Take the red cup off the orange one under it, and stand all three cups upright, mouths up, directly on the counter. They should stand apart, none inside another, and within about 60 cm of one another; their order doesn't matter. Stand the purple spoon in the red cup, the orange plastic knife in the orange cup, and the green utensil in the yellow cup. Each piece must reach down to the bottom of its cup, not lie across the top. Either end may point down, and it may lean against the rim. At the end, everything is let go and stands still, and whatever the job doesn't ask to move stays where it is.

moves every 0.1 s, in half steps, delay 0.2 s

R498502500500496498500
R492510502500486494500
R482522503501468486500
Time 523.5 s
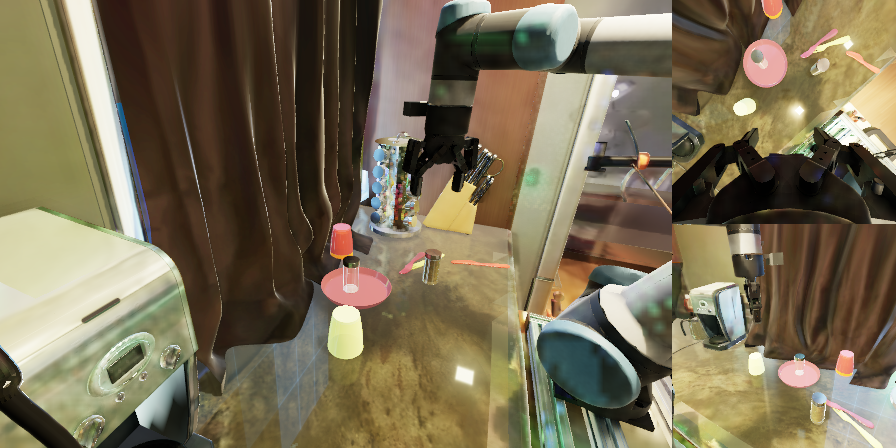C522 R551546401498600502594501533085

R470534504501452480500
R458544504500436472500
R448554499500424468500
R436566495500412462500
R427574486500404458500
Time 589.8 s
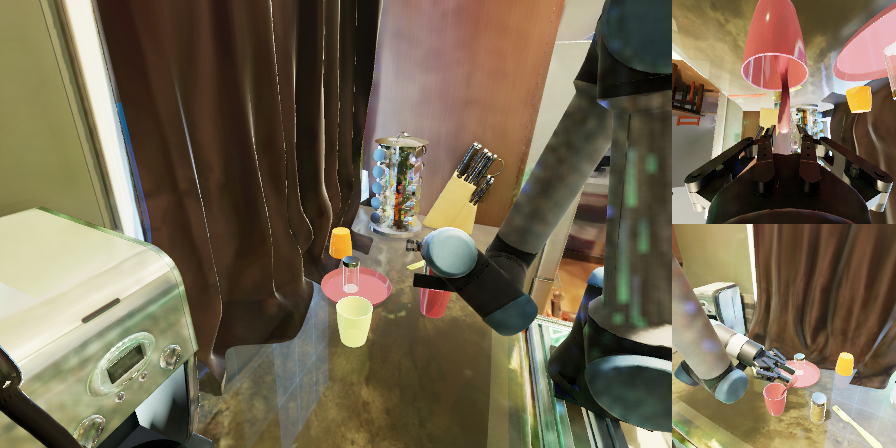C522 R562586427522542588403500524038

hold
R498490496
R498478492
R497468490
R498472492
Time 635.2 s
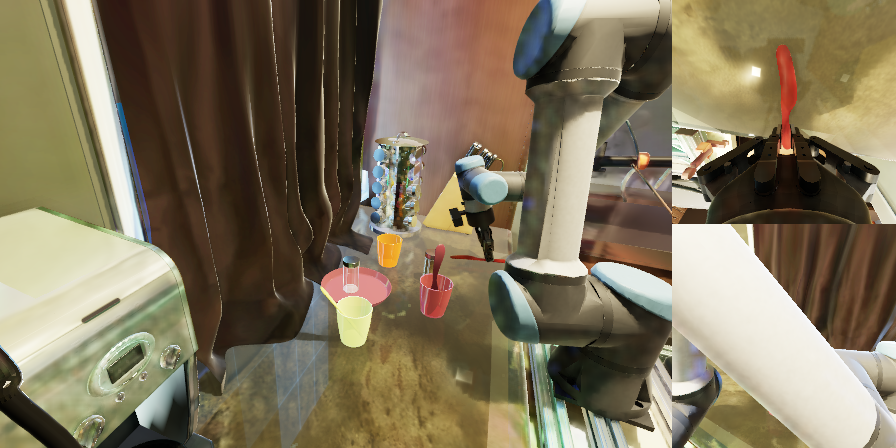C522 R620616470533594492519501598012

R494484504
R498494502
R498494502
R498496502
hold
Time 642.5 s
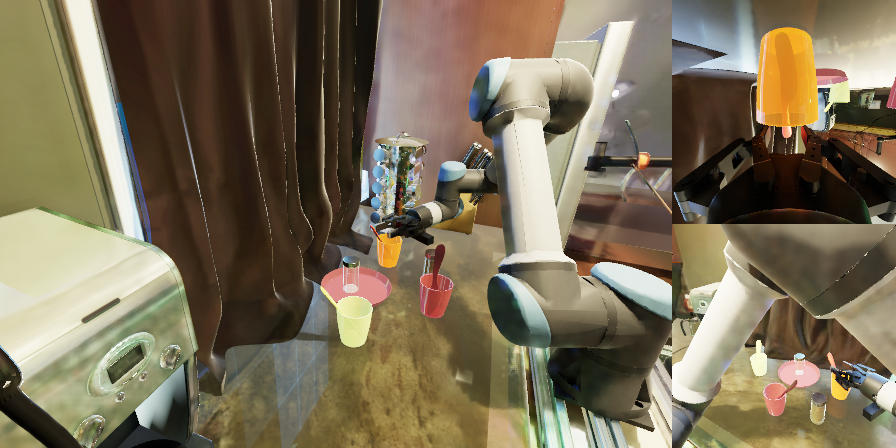C522 R537595469415508449551500414056

R510478505500500500529
R512470509500500500527
R508476506502500500514
R510476507
R510474507
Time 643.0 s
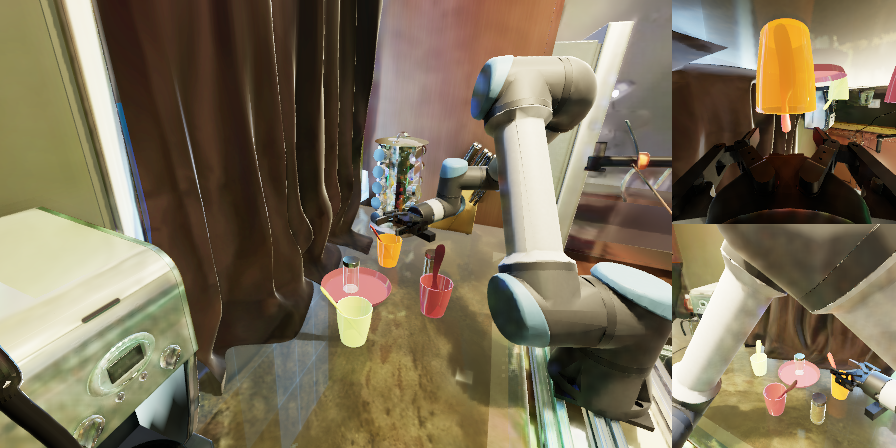C522 R539591470415508449551499414085

R514468509
R512466509
R512468509
R512468509
R514468509
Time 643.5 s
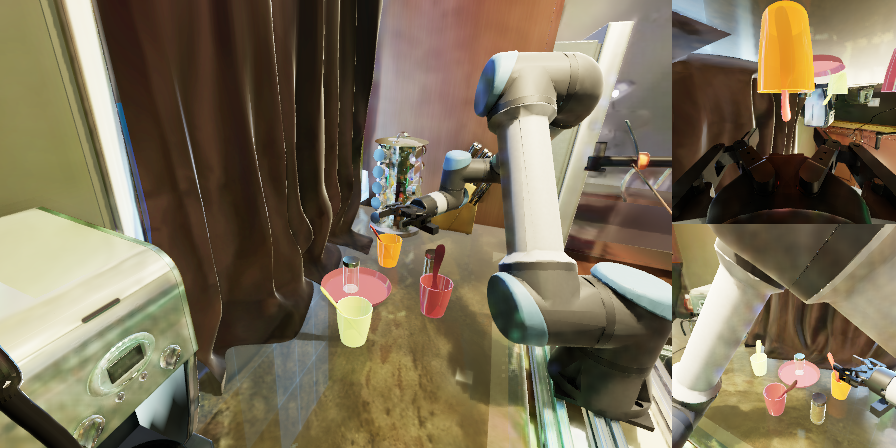C522 R541585471415508449551500414085

R516466509
R516468509
R512474509
R512472509
R512470509
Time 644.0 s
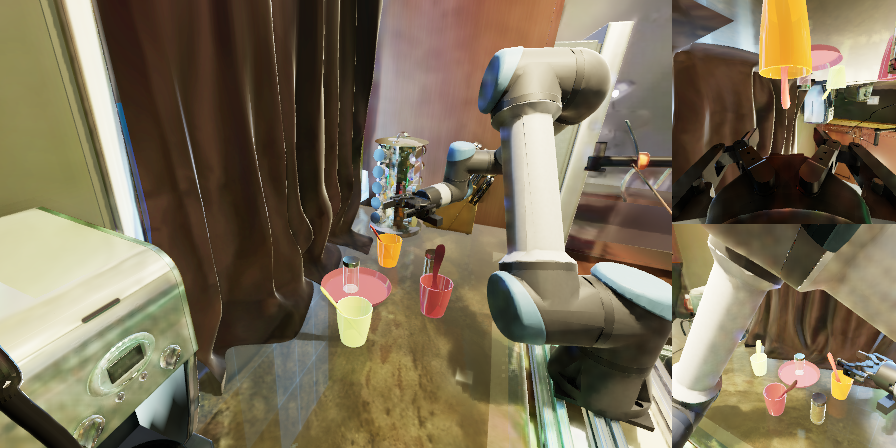C522 R544579473415508449551500414085

R514466509
R514468509
R512472509
R508484506
R504492502
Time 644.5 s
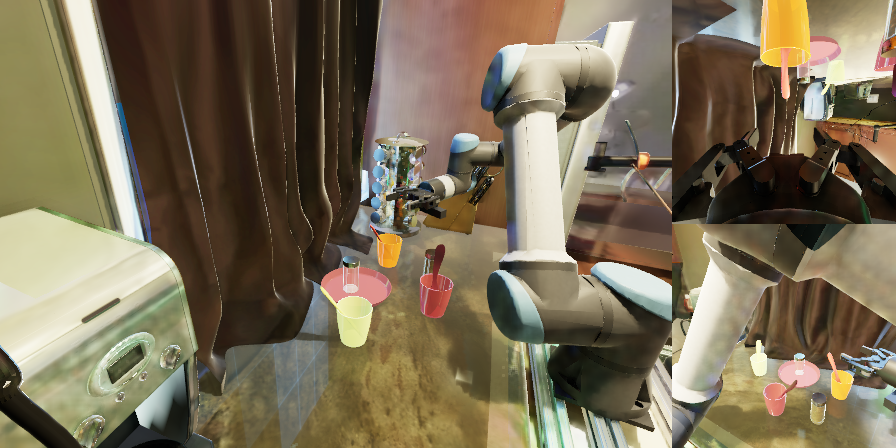C522 R547573475415508449551500414085

R502496500
R500496500
hold
hold
hold
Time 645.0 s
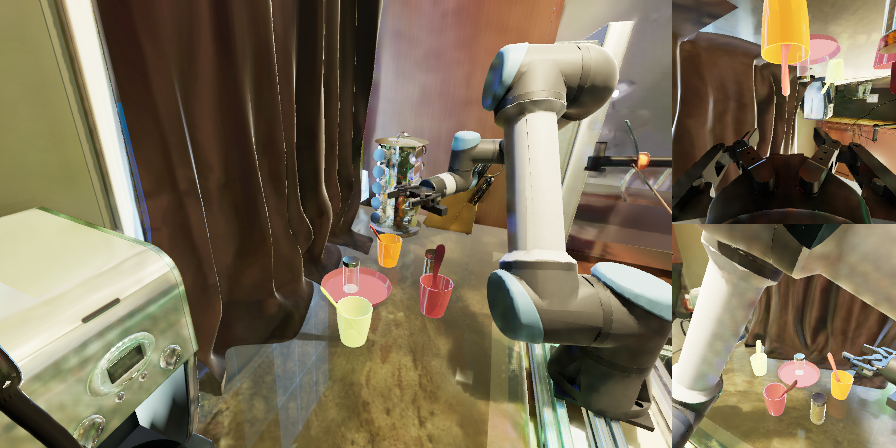C522 R547573475415508449551500414085

hold
hold
hold
hold
hold
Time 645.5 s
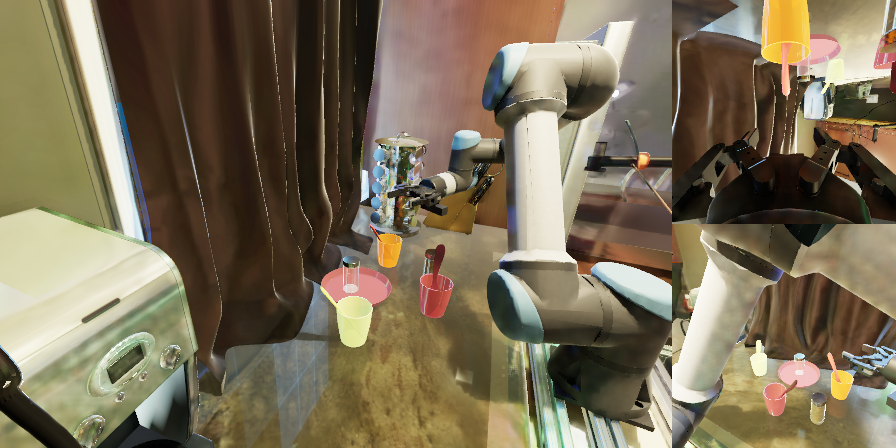C522 R547572475415509449551500414085

hold
hold
hold
hold
hold
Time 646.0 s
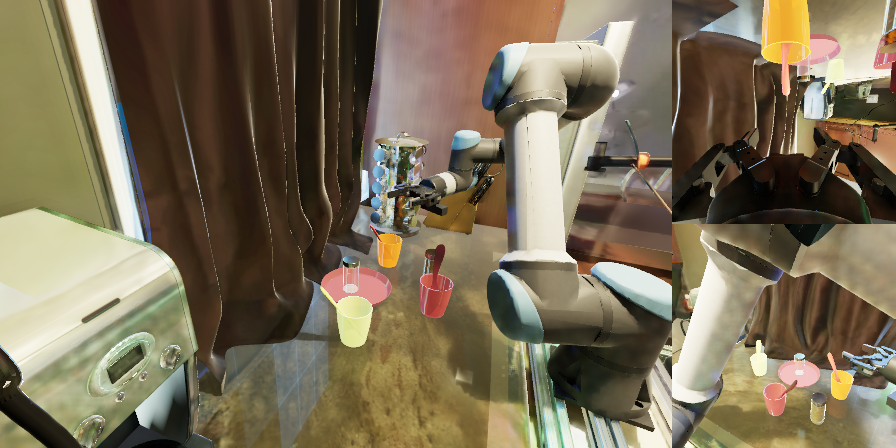C522 R547572475415509449551500414085

done
